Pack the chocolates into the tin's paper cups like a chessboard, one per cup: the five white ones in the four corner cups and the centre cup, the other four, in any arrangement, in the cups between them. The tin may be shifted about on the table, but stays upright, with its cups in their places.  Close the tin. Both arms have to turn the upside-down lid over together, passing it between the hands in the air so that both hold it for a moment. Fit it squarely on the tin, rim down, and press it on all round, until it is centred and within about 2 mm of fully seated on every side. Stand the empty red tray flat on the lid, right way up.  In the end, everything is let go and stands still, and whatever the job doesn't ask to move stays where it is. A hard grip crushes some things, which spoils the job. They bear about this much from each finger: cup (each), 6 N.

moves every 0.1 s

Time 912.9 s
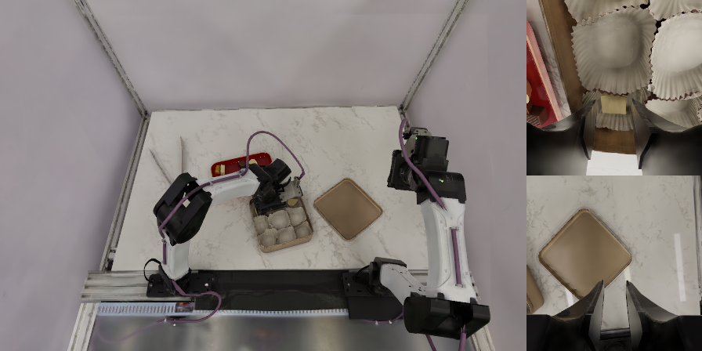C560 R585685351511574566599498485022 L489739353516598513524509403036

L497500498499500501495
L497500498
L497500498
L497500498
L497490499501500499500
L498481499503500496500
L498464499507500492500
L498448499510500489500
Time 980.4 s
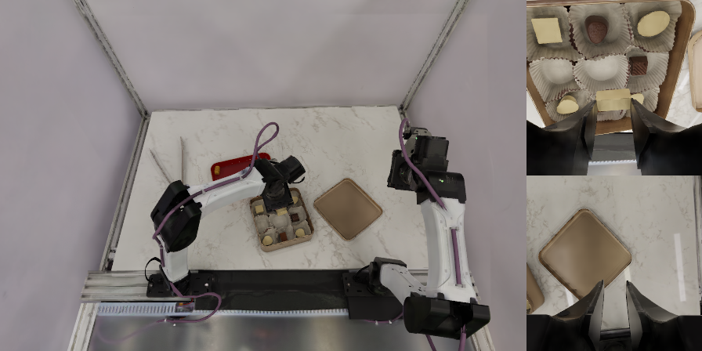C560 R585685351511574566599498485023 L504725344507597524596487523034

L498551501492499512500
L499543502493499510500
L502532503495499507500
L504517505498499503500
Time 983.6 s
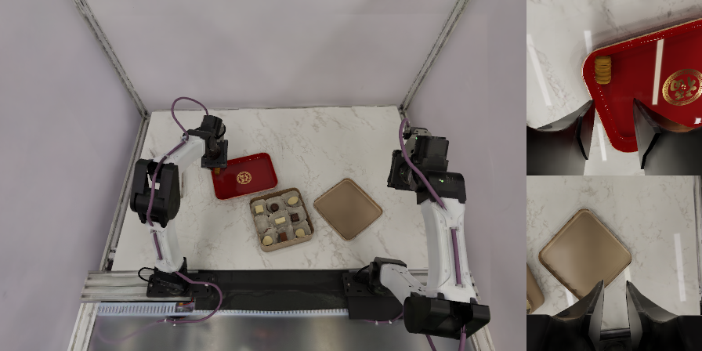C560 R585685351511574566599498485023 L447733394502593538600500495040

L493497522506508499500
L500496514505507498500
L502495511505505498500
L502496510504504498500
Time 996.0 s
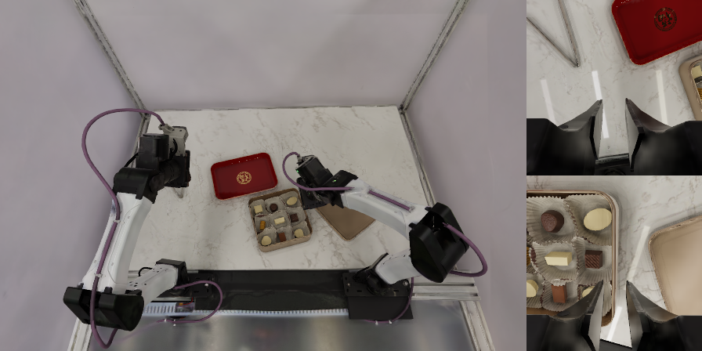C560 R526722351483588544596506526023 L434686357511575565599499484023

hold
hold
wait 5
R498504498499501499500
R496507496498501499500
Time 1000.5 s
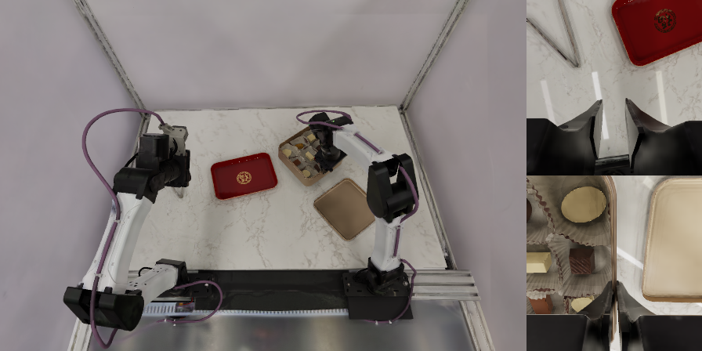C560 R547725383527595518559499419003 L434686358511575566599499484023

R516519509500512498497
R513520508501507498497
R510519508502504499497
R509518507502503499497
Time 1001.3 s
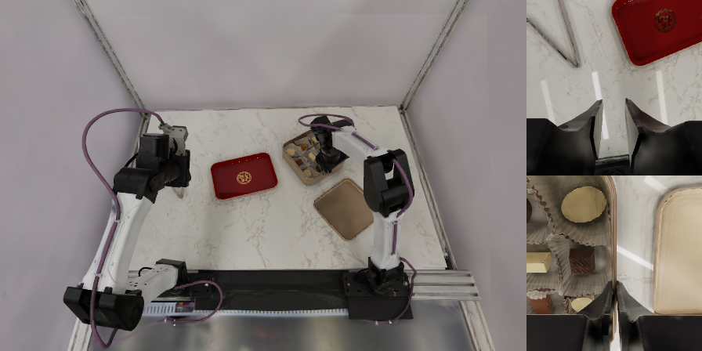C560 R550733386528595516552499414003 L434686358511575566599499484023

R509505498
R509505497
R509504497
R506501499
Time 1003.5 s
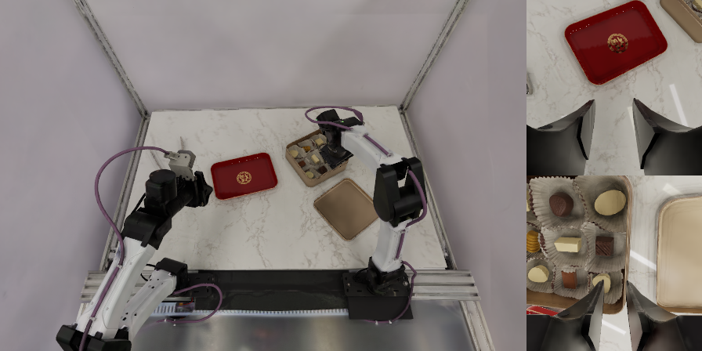C560 R552721387526592529552512415022 L449692352535548581594479471042

R532511475487460496500 L542474508527515474515
R540525472481446495500 L541473505526516475509
R537530472480433494500 L539471503525515477511
R530527475482424495500 L538469501525515478506
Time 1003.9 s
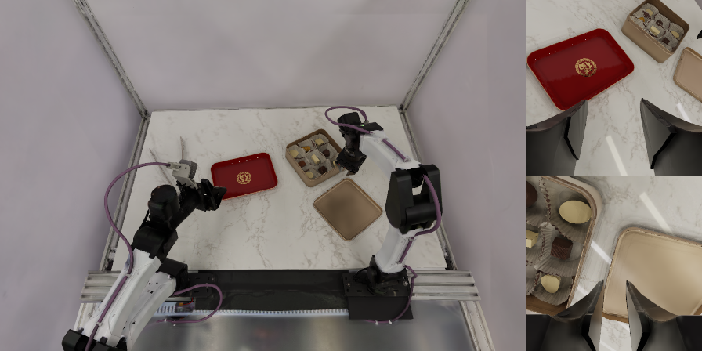C560 R564723381522594527577500436022 L457693352550528582586468459055

R524521479488419496500 L538469498523514479506
R523517481492417496500 L537468497522513480500
R529520479496419496500 L536467496521512481500
R534523479498422496500 L534468496520511482500
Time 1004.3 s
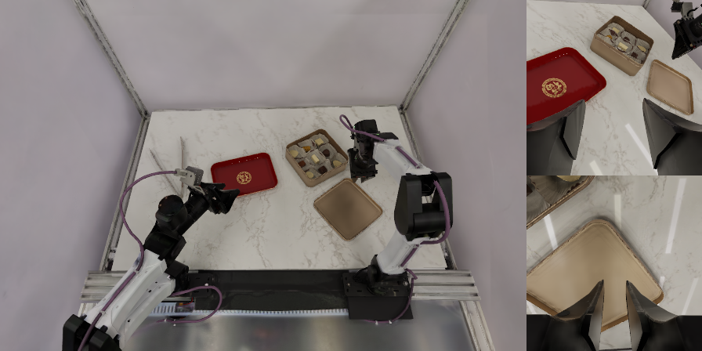C560 R573727374509596528600491499022 L467692352562509578574461446060

R530525482499434498500 L529470496518509484500
R524524487500445499500 L524470496517507485500
R509518495500462501500 L515468497515504488500
R498514499500474503500 L508469498513502491500
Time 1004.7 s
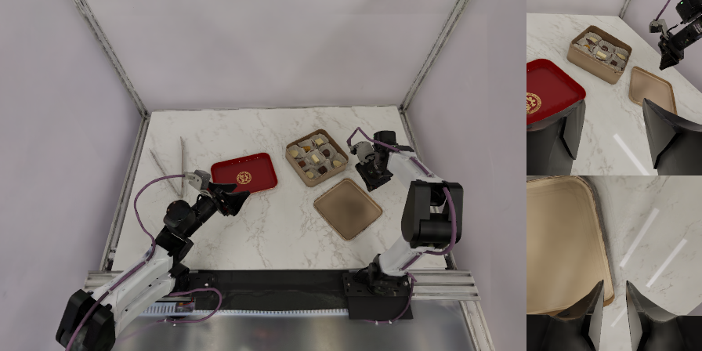C560 R585731369499596529586486548022 L475692350569497572565458436060

R492510501500484504500 L503472499511501493500
R491510500499489505500 L501477499509501494500
R491511497498493505500 L502481498507501496500
R491511496497494505500 L501485498506501497500
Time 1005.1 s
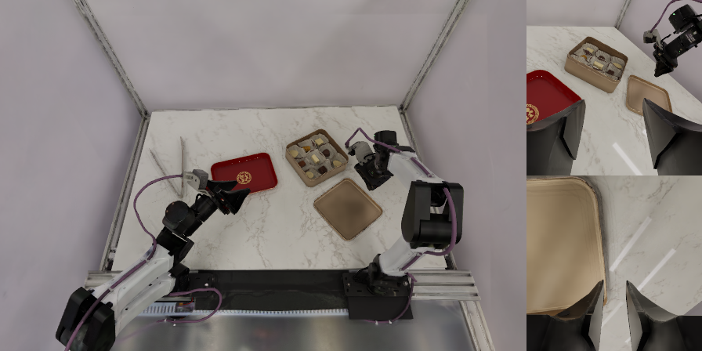C560 R584731370497595530582485556022 L476688351569491572563459434060

R492511495497496504500 L501489498505501498500
R494509497497498503500 L501491498504500498500
R496508497497499502500 L501495499
R498506498
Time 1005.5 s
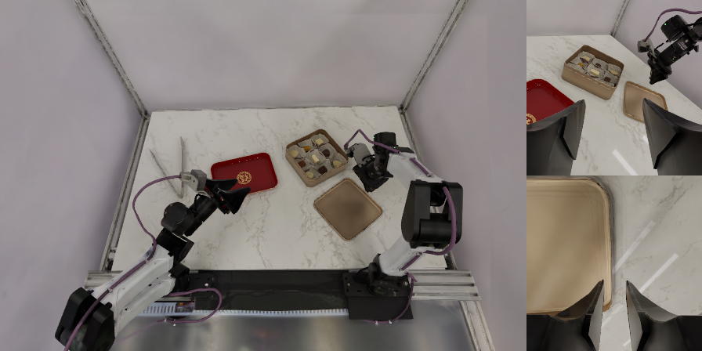C560 R583733369493595529580488558022 L476685350569486571562460432060

R499505498
R500503499 L499503501
L499503501
L500503501
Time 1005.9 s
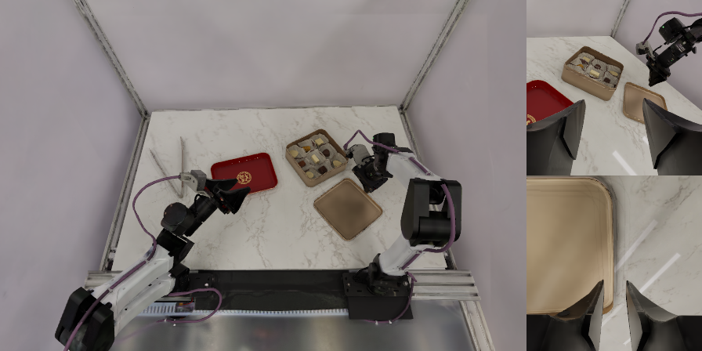C560 R582734369492596528580490559022 L476685350569486571562460432060

L500503500
L500503500
L500503500
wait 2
R501503500499501500500
R501507500498501500500
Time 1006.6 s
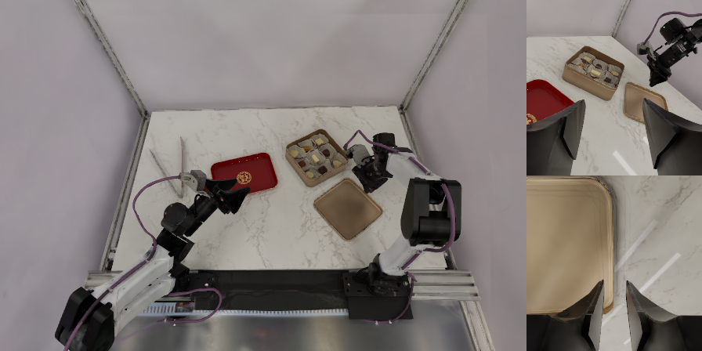C560 R582734369492596528580490559022 L476685350568486572562460433060

R501516500494501500500
R501523500492502501500
R502523502492502501500
R502517505495502500500
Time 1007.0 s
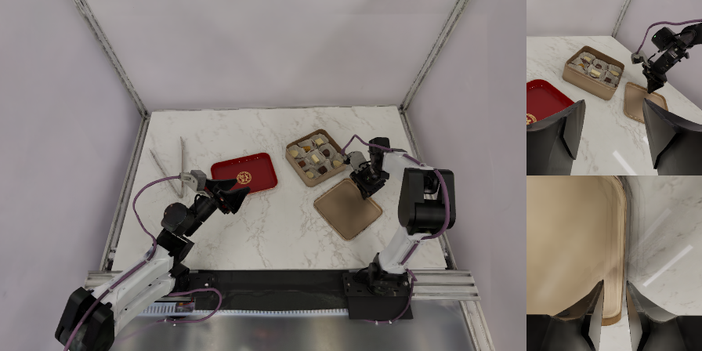C560 R582743366491598516581498559022 L476686350568486572562460433060

R502508510498501500500
R503504512500501500500
R503503510
R502503508
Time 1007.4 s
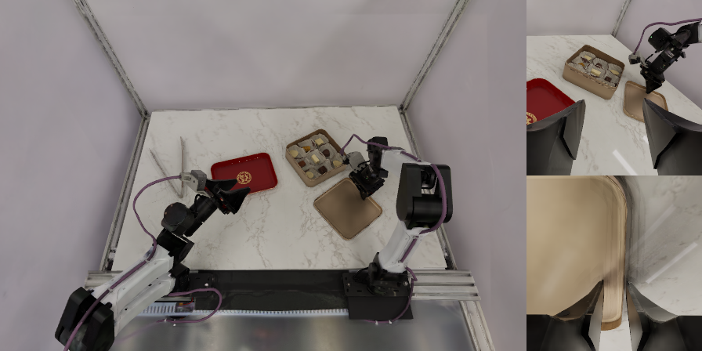C560 R582744366491599513581500559022 L476686350568486572562460433060

R502503507501501500477
R502503507501501500477
R502503507501501500485
R501503504
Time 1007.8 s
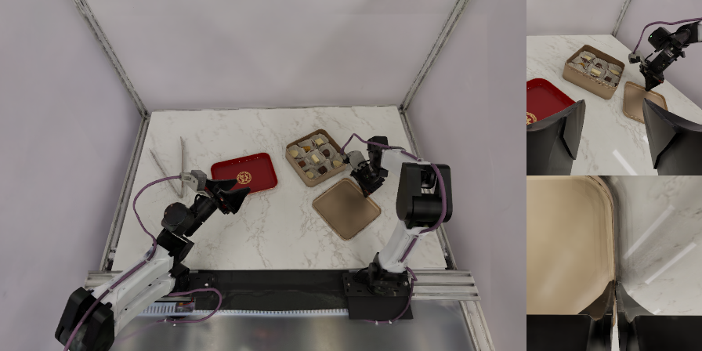C560 R582744367491599514581499559001 L476686350568486572562460433060

R501503503
R501503503
R501496503503501500499
R501489504505501500499
R501477503510500499499
R501465503514500499499
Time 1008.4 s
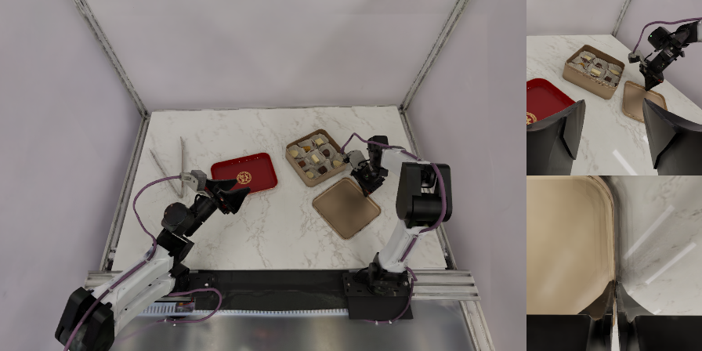C560 R583744368491598516581498558002 L476686350568486572562460433060

R495453505518500499499
R488446507520500501499
R471445512521500504499
R455448514521499507499
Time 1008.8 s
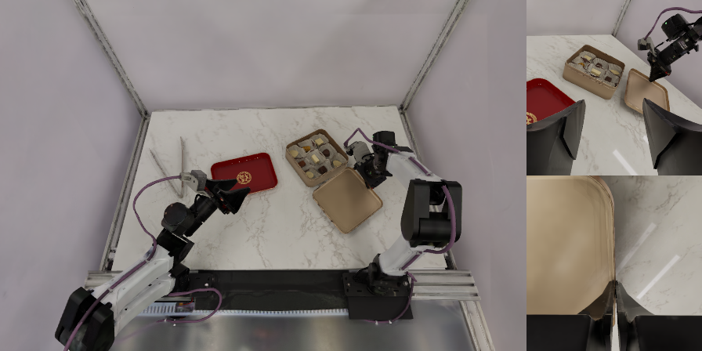C560 R580731371492594533582487556002 L476686350568486572563460433060

R439449517522498512499
R433448520523497516499
R433446522526497522499
R433445524528495526499
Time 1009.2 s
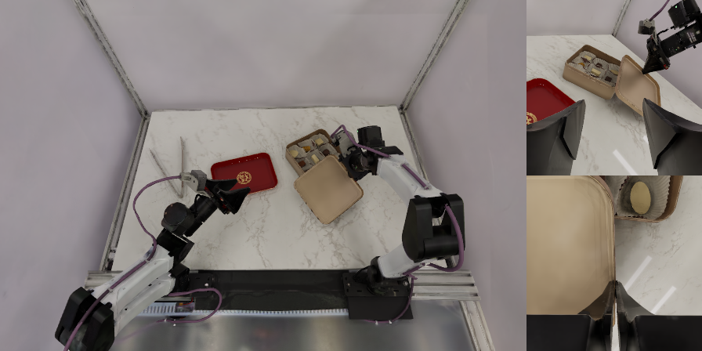C560 R562719377479584550581486557002 L476686350568486572563460433060

R433445525530494529499
R432443525531492531499
R432440526530491530499
R432435527530490530499
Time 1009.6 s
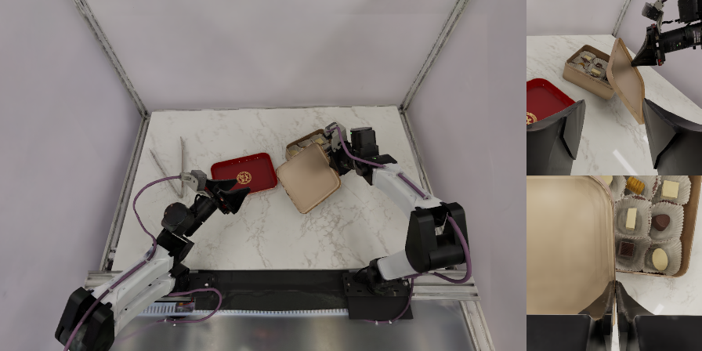C560 R545711384458564564580493559002 L476686350568486572563460433060

R433431527528490527499
R435431525525490525499
R439435522520491521499
R443437522517491519499
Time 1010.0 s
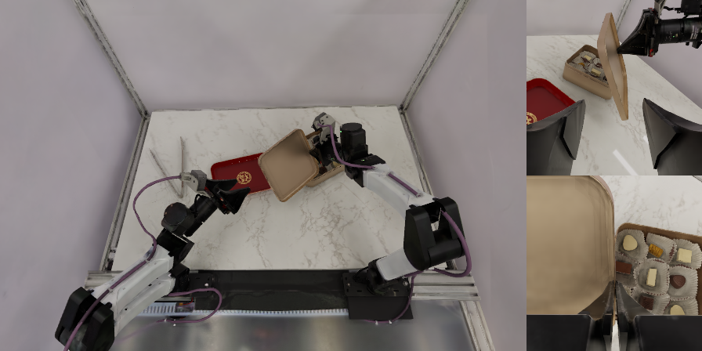C560 R530701389444546569576497564002 L476686350568486572563460433060

R454438520516493517499
R464441515516495515499
R477451508513496511499
R485459504511497508499
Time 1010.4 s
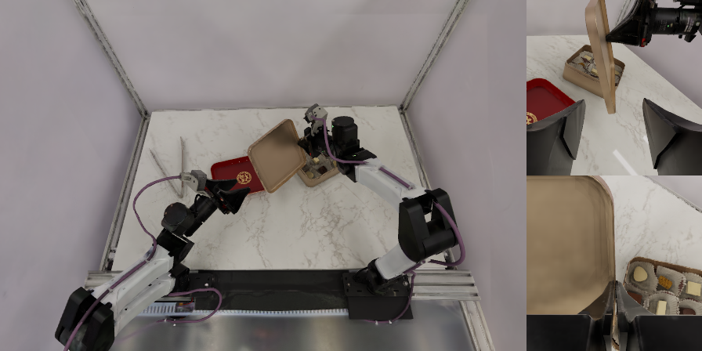C560 R520694394437535569574500568002 L476686350568486572563460433060

R489463503510498506499
R491465502509498506499
R491465502509498505499
R491466502509498505499
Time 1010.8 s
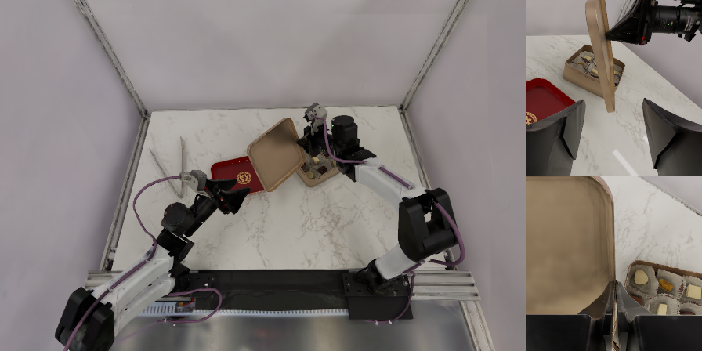C560 R519692395436533569573500568002 L476686350568486572563460433060

R492468501509498505499
R494475499507499504499
R498483498504499502499
R501488498
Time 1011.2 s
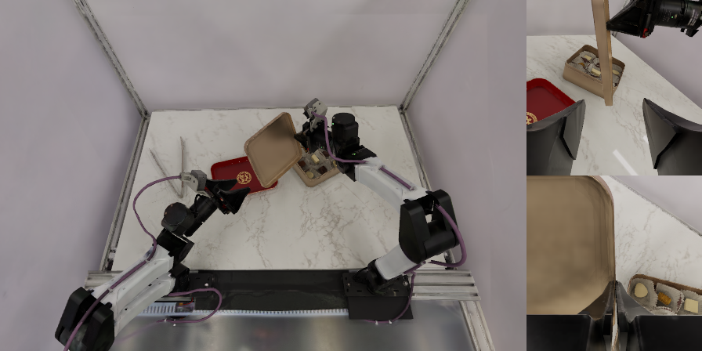C560 R517686395434527570572499569002 L476686350568486572563460433060

R501493499
R502499499
R502503500
R502504500
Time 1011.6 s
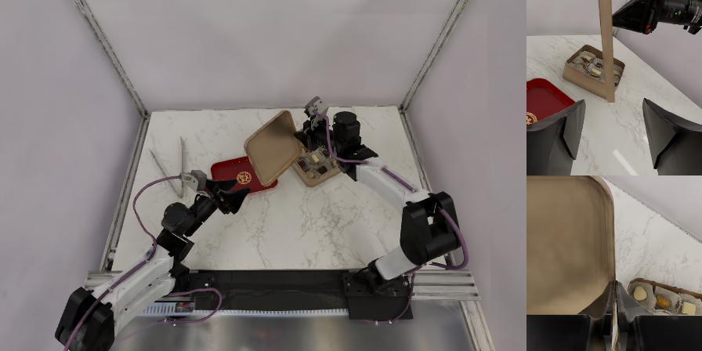C560 R517684395433525570572498569002 L476686350568486572563460433060

R502504500
R502504500
R502504500
R501504500
R501504500
R500503500
R501503500
